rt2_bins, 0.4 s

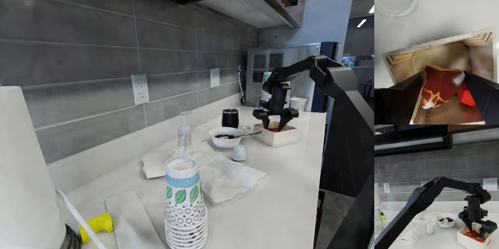R 399 -300 50, 11 -5 -99, -59 -80 -2, 60. Camera 48 534 342, 71 -64 -29, -68 -74 -5

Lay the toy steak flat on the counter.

0 127 128 147 126 126 128 96
